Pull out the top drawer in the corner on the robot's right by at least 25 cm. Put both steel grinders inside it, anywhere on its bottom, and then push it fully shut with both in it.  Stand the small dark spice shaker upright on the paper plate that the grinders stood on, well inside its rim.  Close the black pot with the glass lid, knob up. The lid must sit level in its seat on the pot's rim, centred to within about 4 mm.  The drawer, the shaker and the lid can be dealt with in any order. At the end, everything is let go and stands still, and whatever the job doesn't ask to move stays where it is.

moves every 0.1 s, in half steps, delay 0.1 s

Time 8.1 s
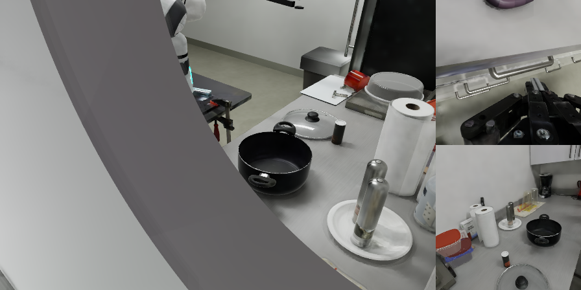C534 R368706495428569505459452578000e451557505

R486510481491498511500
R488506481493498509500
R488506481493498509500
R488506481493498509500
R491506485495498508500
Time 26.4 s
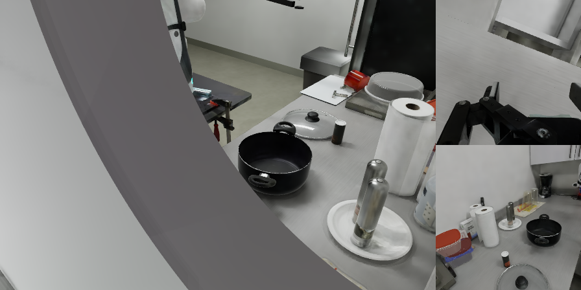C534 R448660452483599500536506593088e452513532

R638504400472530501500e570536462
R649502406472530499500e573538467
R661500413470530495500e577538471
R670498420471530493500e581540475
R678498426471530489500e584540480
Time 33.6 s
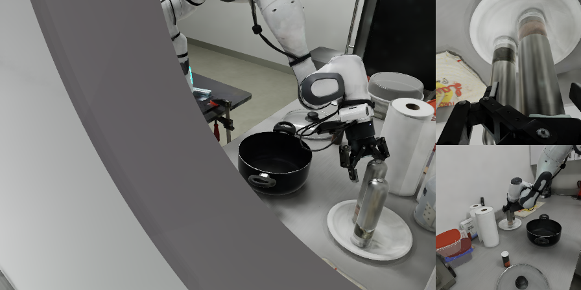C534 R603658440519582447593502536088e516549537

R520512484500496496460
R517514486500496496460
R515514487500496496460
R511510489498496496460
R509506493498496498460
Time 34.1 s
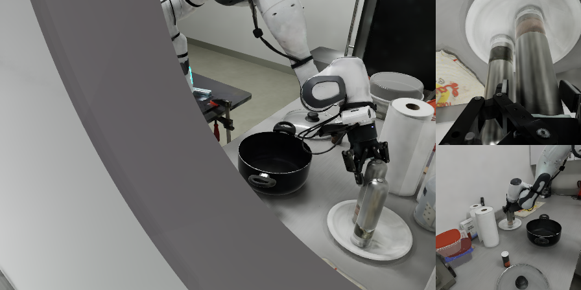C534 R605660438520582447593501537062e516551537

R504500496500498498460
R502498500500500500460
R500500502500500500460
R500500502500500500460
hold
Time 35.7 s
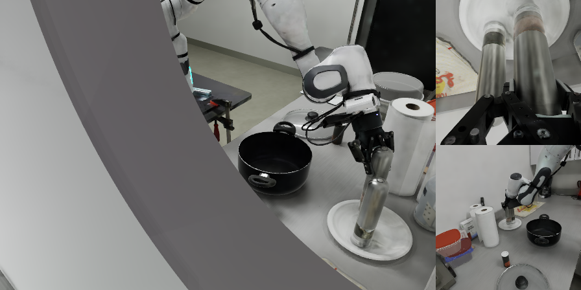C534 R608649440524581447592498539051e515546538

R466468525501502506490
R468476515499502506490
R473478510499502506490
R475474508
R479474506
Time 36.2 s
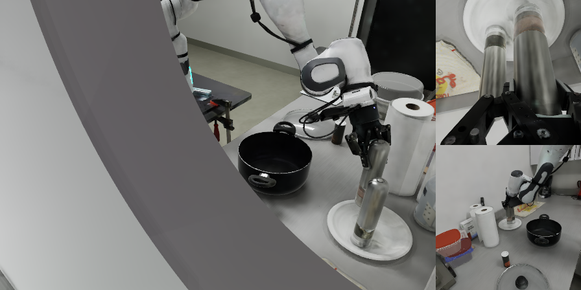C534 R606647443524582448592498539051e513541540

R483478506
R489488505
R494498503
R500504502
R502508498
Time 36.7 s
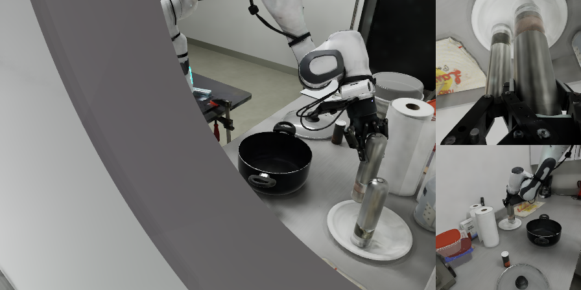C534 R603643444522582447592500539051e512537542

R504506496
R505504494
R505504494
R505504494
R507504495
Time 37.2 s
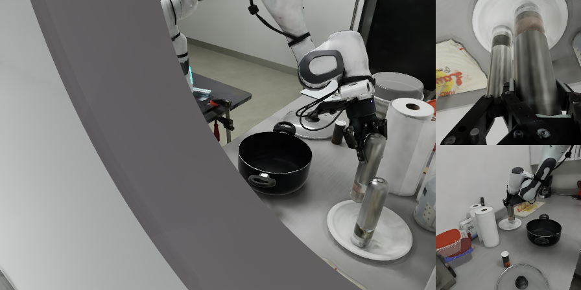C534 R603643444521582447592500538051e512536542

R507504495
R507502495
R507502495
R507500495
R504500496
R502500496
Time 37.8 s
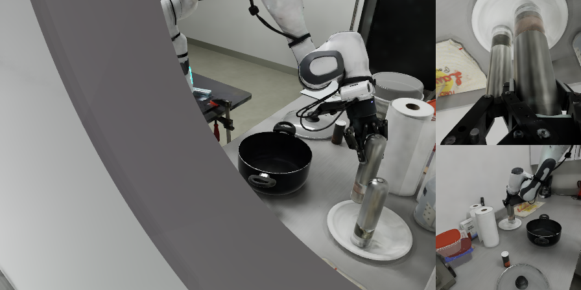C534 R603644444522582447592500538051e512537542

hold
hold
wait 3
R492500497e498498498
R471504485502500504490e491494493
R441506468501500510490e479490484
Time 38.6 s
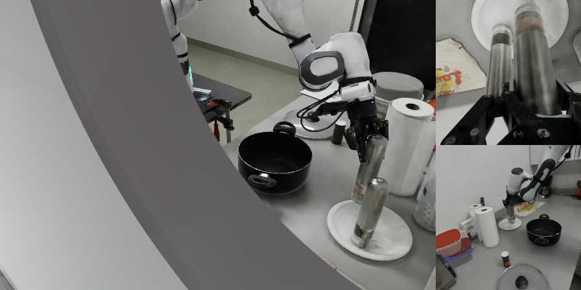C534 R603644443522582447592500538051e512537541

R400512450504500516490e466482475
R357516438506496525490e449472465
R318518433509494531490e433462460
R285516440515492534490e418450458
R260510451521490538490e403438461
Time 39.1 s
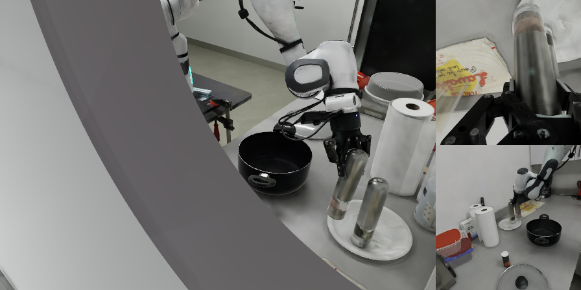C534 R582648429511584447593511536051e506537535

R242504470525488538490e391430468
R228502490528486539490e382424477
R217500516533484537490e375420486
R213500539539480538490e372420496
R302494552530482525490e407434509
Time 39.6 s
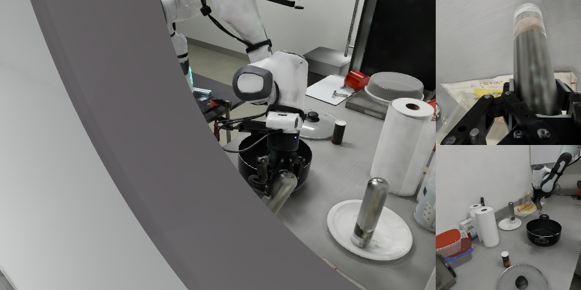C534 R531652416491590458587528541051e489530526

R307492566532480523490e406434517
R301492586536476523490e405434527
R271494607544474524490e392430534
R249490623546472522490e383428543
R323484604535478513490e414440542
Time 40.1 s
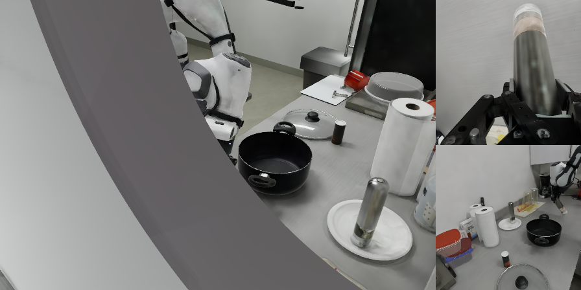C534 R486655422478594476578532554051e471522525

R336482615535476509490e421440551
R349480632539474510490e428442558
R339482654543472508490e426440565
R334480665546472506490e427440571
R346478666542472502490e433442576
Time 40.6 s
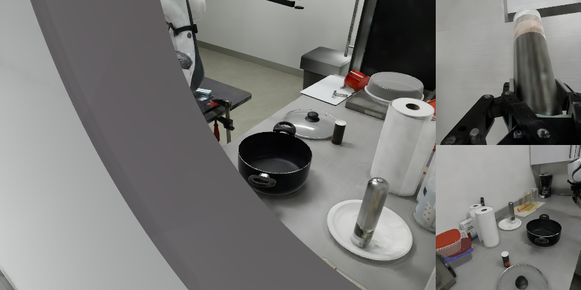C534 R449655439472596495568524569051e455515530

R368476664540474500490e445446577
R397474655536474497490e459450574
R422474641533476495490e471456570
R444476623527478494490e482460563
R464476601522482496490e491466555
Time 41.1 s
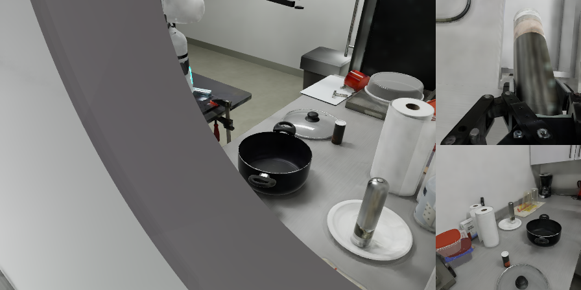C534 R422654463471595513560508579051e444510538

R485478579516486496490e498472546
R501480554510488497490e505478537
R510482539506490499490
R515482534506492499490
R515484530506492499490
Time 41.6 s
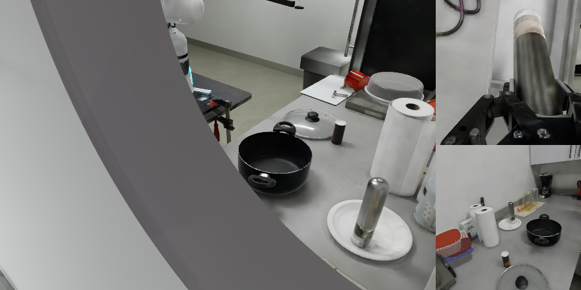C534 R417654471472594517557502582051e442508542

R511484529506494499490
R511484529504494498490
R510484525504494498490
R506486519
R503492510
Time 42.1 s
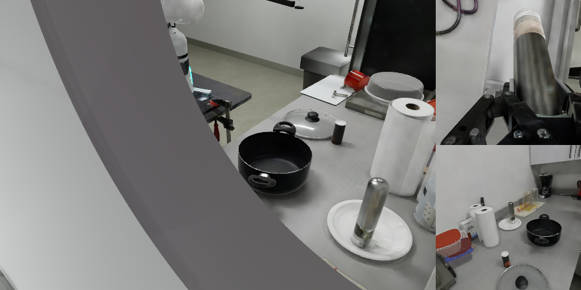C534 R418652473471594518554500584051e442506543

R502498504
hold
R502506496
R503504494
R503504494
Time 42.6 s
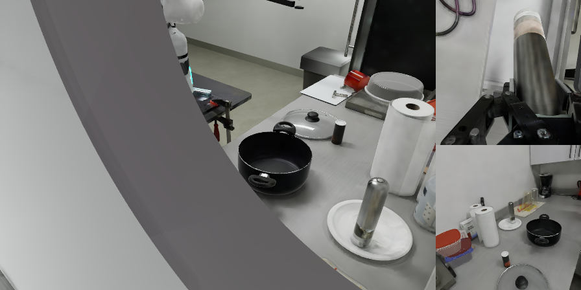C534 R419651475471594519554500584051e443505545

R501504494
R501504494
R499504494
R499504494
R499504494
R499504494
R498504496
R500504498
hold
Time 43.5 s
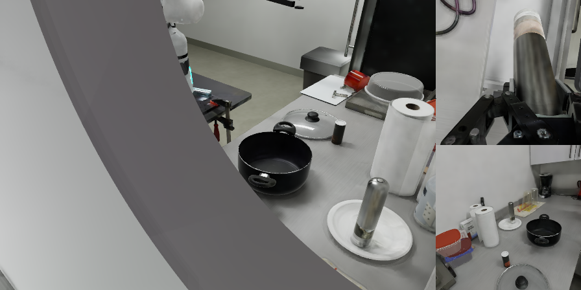C534 R419651474472594519554500584051e443506545

hold
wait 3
R489520505498500502490
R481540510498500504490
R473560513495500506490
R466574515493500507490
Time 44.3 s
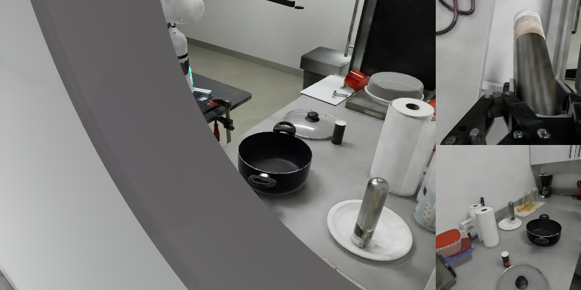C534 R418653475471594519554499584051e442507543

R468580517491502507490
R470580517491502507490
R474576518491500505490
R476574516491500505490
R477572514491500507490
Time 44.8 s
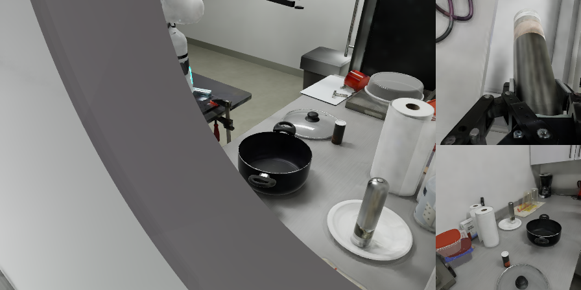C534 R411667479468593518554502584051e437513536

R477572512491500507490
R477572510491500507490
R477574508491500507490
R477576506491498507490
R475576506491498507490
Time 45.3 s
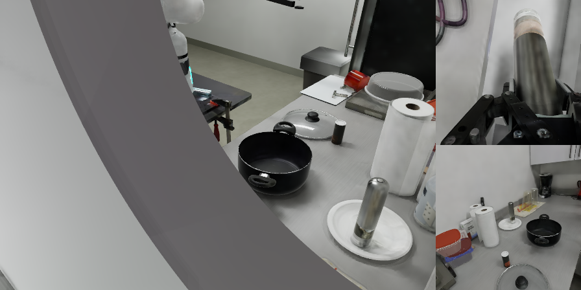C534 R405679482465592515553506584051e435520529

R475576506489496507490
R475576508489496507490
R475576508489496507490
R475576508489496507490
R475576508489494509490
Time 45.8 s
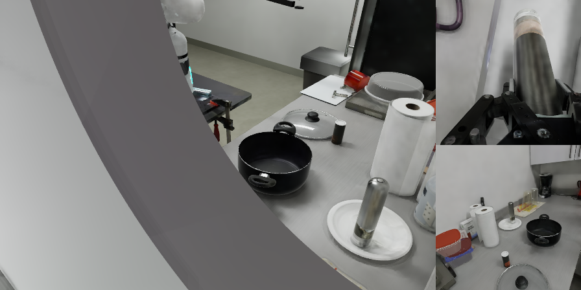C534 R398692485460591511551512585051e435530520

R475576508489494509490
R475576510489492509490
R473578510489492507490
R473578510489492507490
R473578512491492507490
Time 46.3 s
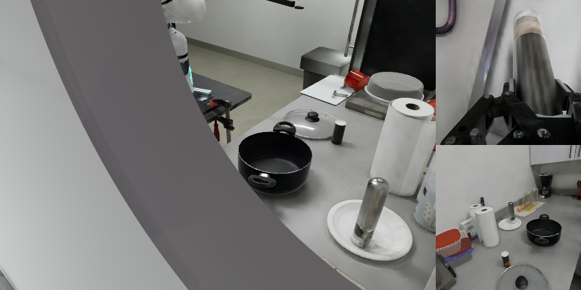C534 R392704486452588504545521587051e437543512

R477578510489492505490
R479576510490494503490
R488574503490496499490
R496572498490496495490
R509566491491498491490
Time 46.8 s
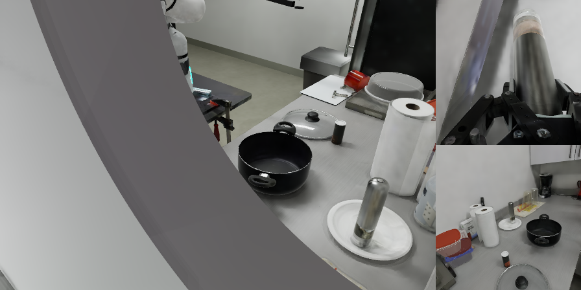C534 R387717486448585496539528588051e436555508

R515560487491500489490
R519554486491500487490
R523552486491500485490
R523554486493500485490
R524556484493500485490
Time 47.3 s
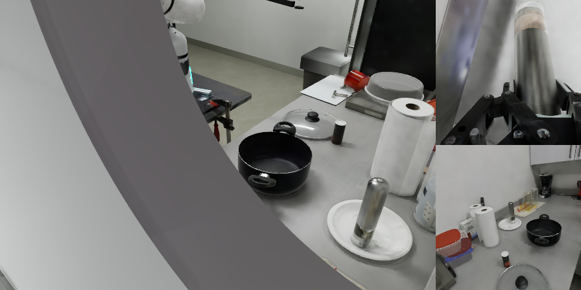C534 R389725480452587491539531587051e431563507

R526560484494500483490
R528560485494500481490
R530562485494500481490
R534562485494500479490
R535558487494498479490
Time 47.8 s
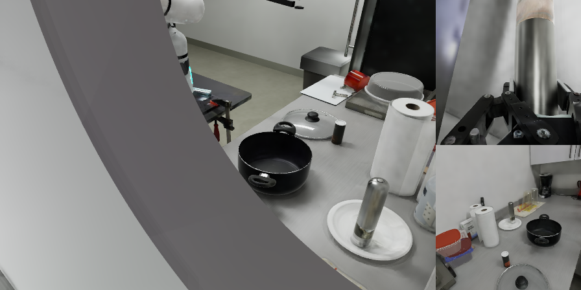C534 R392733475456589486541533585051e427569508

R537556489494498479490
R534544497496498482490
R532532505500498484490
R529524511501500486490
R529518513501498486490
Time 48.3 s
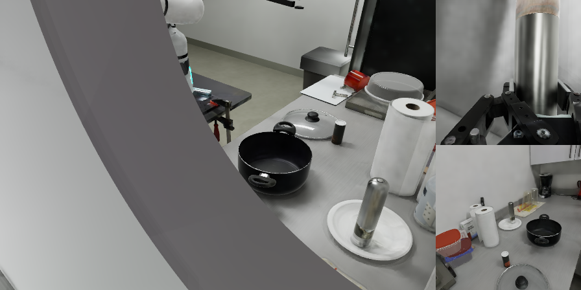C534 R393738471460590483542535584051e423575509

R529516515501498486515
R529514515501498486515
R527514517503500488515
R519510516503502492510
R509508513
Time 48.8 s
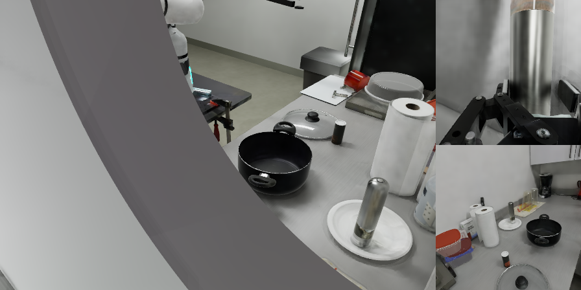C534 R396740472464592483543533584066e422576509

R501504508
R501504510
R501504510
R501504510
R499502508
R499502508
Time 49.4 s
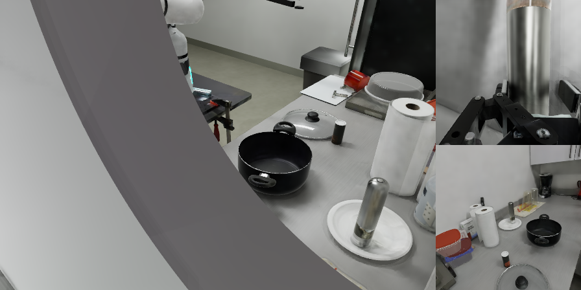C534 R397740472465592483543532584066e422577509

R499502506
R501468508504500504500
R505434511505502509500
R510398517509502513500
R518364522512500517500
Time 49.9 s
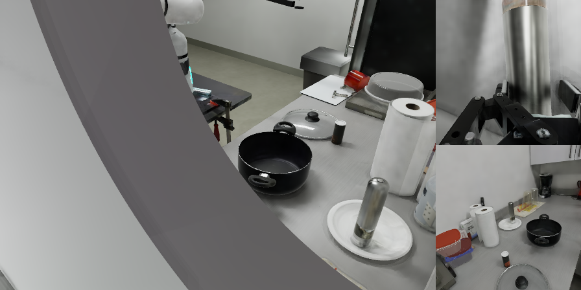C534 R398740474465593485545530584066e424575509

R524342520516498520500
R528328523516498520500
R530320523517500516505
R520360524513498511505
R520360526515500507500
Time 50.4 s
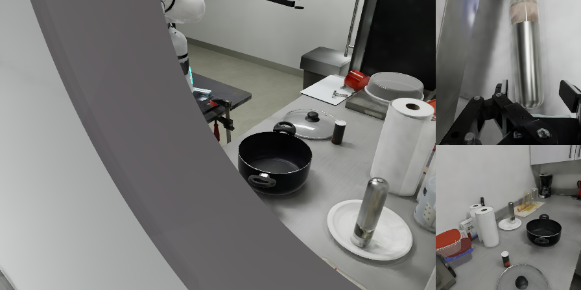C534 R403718475459591492544527585070e436556508

R522354524518502502500
R526338519520504498500
R533322513518504496507
R526356521516502498507
R530356527518502496505
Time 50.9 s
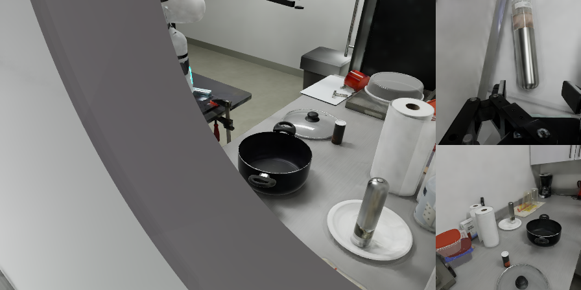C534 R408696473462592500548520585076e439535516

R529354533521502494500
R535340529523504492500
R538328526523504492507
R527366531521500494507
R531368535521500494506
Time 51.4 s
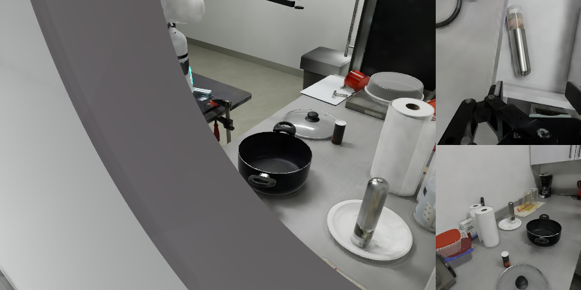C534 R413673470467594508553511584083e438518530

R530382539521500494500
R533382537521502492500
R523410534517500494500
R515440536514498497500
R509468537512496499500
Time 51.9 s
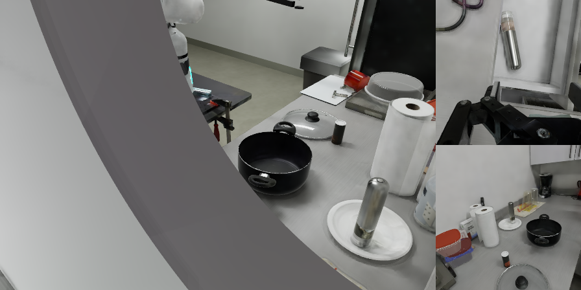C534 R418654469471595514556505583086e441508541

R508484539512496497500
R508488539512496497500
R507486535510498497500
R506484527508498499500
R504484516
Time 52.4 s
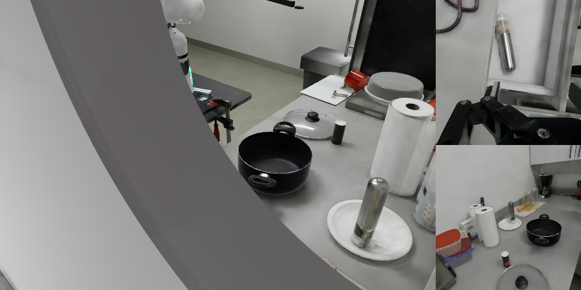C534 R418653473472594518555501583086e442507543

R503488510
R502494504
hold
hold
R498504498
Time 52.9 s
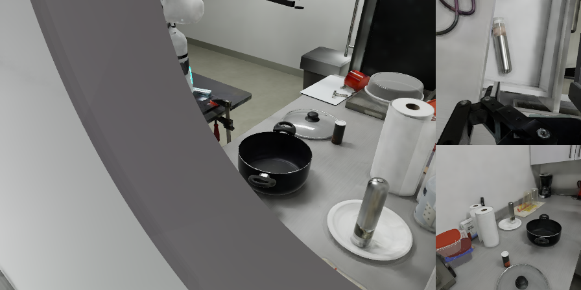C534 R419651475472594519554499584086e443505545

R498504496
R498504496
R500504496
R500504496
R500504496
R500504496
R500504496
R500504496
R500504496
R500504496
R500502496
R501502494
R500500496
hold
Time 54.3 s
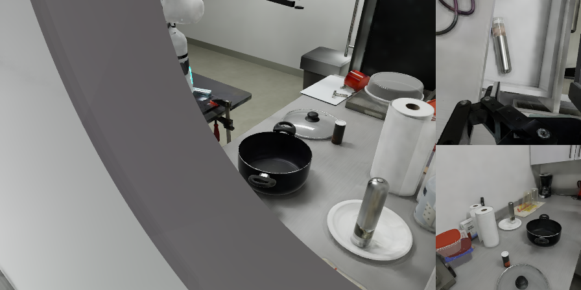C534 R419651475472594519555499584086e443506544

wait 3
R511500487496500500500e502502496
R541502452488502497500e509508485
R592504400478504494500e523516466
R655508350467506489500e539530445
R719508310457510484500e559542427
